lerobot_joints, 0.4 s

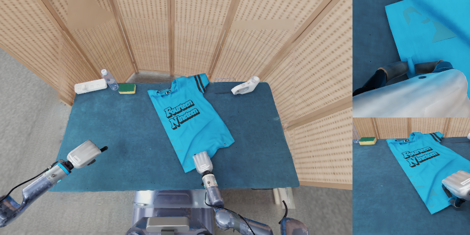R joints 8 -109 19 -107 -52 60 -104, 282 -154 17, 0 0 -100, 98 21 0, 8, tips 15 97 116, 1 107 146, -5 80 82, -21 79 76, -36 78 70. L joints -29 -49 11 -92 108 66 13, 301 358 158, 5 -3 -100, 78 -62 6, 54, tips -9 83 135, 3 132 153, 12 75 84, 26 81 77, 40 82 66. Camera 227 -18 859, 37 0 -93, 2 -100 1
{"right_j1.pos": 8.3, "right_j2.pos": -108.8, "right_j3.pos": 18.5, "right_j4.pos": -107.0, "right_j5.pos": -52.3, "right_j6.pos": 60.1, "right_j7.pos": -104.0, "right_grip.pos": 7, "right_thumb_x.pos": 14.7, "right_thumb_y.pos": 96.9, "right_thumb_z.pos": 116.3, "right_index_x.pos": 1.4, "right_index_y.pos": 107.0, "right_index_z.pos": 146.0, "right_middle_x.pos": -5.4, "right_middle_y.pos": 79.8, "right_middle_z.pos": 82.2, "right_ring_x.pos": -21.3, "right_ring_y.pos": 78.5, "right_ring_z.pos": 76.1, "right_little_x.pos": -35.9, "right_little_y.pos": 78.3, "right_little_z.pos": 70.3, "left_j1.pos": -28.6, "left_j2.pos": -49.0, "left_j3.pos": 10.7, "left_j4.pos": -92.3, "left_j5.pos": 107.6, "left_j6.pos": 65.9, "left_j7.pos": 13.0, "left_grip.pos": 54, "left_thumb_x.pos": -9.1, "left_thumb_y.pos": 83.4, "left_thumb_z.pos": 134.6, "left_index_x.pos": 3.0, "left_index_y.pos": 132.2, "left_index_z.pos": 153.3, "left_middle_x.pos": 11.9, "left_middle_y.pos": 74.7, "left_middle_z.pos": 83.9, "left_ring_x.pos": 25.8, "left_ring_y.pos": 81.2, "left_ring_z.pos": 76.7, "left_little_x.pos": 40.4, "left_little_y.pos": 82.3, "left_little_z.pos": 66.2}

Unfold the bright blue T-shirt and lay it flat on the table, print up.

{"right_j1.pos": 8.5, "right_j2.pos": -109.1, "right_j3.pos": 18.7, "right_j4.pos": -106.9, "right_j5.pos": -52.0, "right_j6.pos": 60.5, "right_j7.pos": -104.1, "right_grip.pos": 0, "right_thumb_x.pos": 14.6, "right_thumb_y.pos": 96.8, "right_thumb_z.pos": 116.6, "right_index_x.pos": 1.4, "right_index_y.pos": 107.1, "right_index_z.pos": 146.0, "right_middle_x.pos": -5.4, "right_middle_y.pos": 79.8, "right_middle_z.pos": 82.2, "right_ring_x.pos": -21.3, "right_ring_y.pos": 78.5, "right_ring_z.pos": 76.1, "right_little_x.pos": -35.9, "right_little_y.pos": 78.4, "right_little_z.pos": 70.3, "left_j1.pos": -28.6, "left_j2.pos": -49.0, "left_j3.pos": 10.7, "left_j4.pos": -92.3, "left_j5.pos": 107.6, "left_j6.pos": 65.9, "left_j7.pos": 13.0, "left_grip.pos": 60, "left_thumb_x.pos": -9.1, "left_thumb_y.pos": 83.7, "left_thumb_z.pos": 134.4, "left_index_x.pos": 3.1, "left_index_y.pos": 131.6, "left_index_z.pos": 153.2, "left_middle_x.pos": 11.9, "left_middle_y.pos": 74.7, "left_middle_z.pos": 83.9, "left_ring_x.pos": 25.8, "left_ring_y.pos": 81.2, "left_ring_z.pos": 76.8, "left_little_x.pos": 40.4, "left_little_y.pos": 82.3, "left_little_z.pos": 66.2}
